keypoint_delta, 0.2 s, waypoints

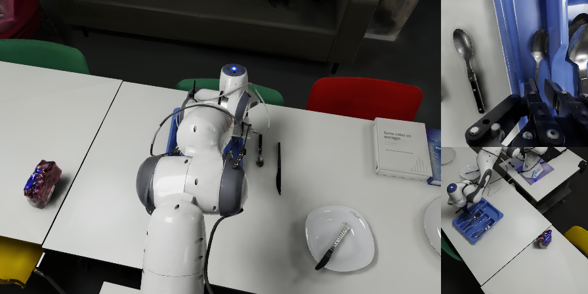R 49 1050 726, 2 100 -2, -98 2 22, 16. Camera 1110, 0 84 55, 100 0 0

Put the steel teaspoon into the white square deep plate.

R497531491495500504504499502
